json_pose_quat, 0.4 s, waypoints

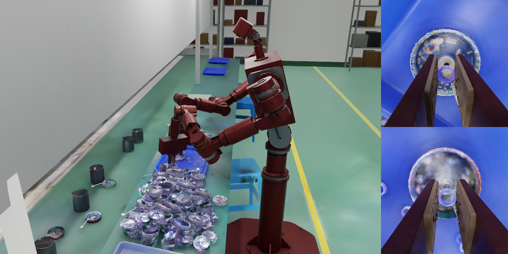R 429 -26 34, 11 10 -99, 89 -45 5, 12. L 450 100 35, 13 -9 -99, -76 -65 -4, 12. Camera 122 1766 844, 13 -93 -34, -99 -14 0
{"right": {"position": [0.429, -0.026, 0.034], "rotation": [0.014, -0.850, -0.522, -0.071], "gripper": 0.012}, "left": {"position": [0.450, 0.100, 0.035], "rotation": [0.012, 0.906, -0.417, 0.077], "gripper": 0.012}}

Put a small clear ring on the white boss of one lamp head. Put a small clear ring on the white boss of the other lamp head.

{"right": {"position": [0.429, -0.021, 0.027], "rotation": [0.019, -0.849, -0.524, -0.071], "gripper": 0.000}, "left": {"position": [0.454, 0.099, 0.029], "rotation": [0.013, 0.905, -0.419, 0.077], "gripper": 0.000}}
